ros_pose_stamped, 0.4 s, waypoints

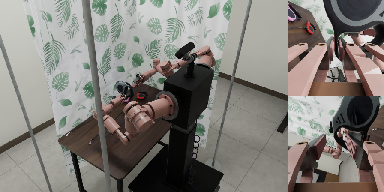R 405 -46 310, -4 100 9, 34 10 -94, 40. L 421 19 235, 6 -99 -9, -36 -11 93, 9. Camera -590 1210 1295, 48 -67 -56, -81 -58 0
right_pose: {position: {x: 0.4054, y: -0.0462, z: 0.3104}, orientation: {x: -0.663, y: -0.131, z: -0.114, w: 0.729}}
right_gripper: {position: 0.0404}
left_pose: {position: {x: 0.4208, y: 0.0186, z: 0.2351}, orientation: {x: 0.729, y: -0.117, z: 0.146, w: 0.658}}
left_gripper: {position: 0.0087}

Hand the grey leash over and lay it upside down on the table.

right_pose: {position: {x: 0.4062, y: -0.0551, z: 0.3302}, orientation: {x: -0.665, y: -0.133, z: -0.115, w: 0.726}}
right_gripper: {position: 0.0422}
left_pose: {position: {x: 0.4198, y: 0.0268, z: 0.2565}, orientation: {x: 0.728, y: -0.122, z: 0.148, w: 0.658}}
left_gripper: {position: 0.0000}
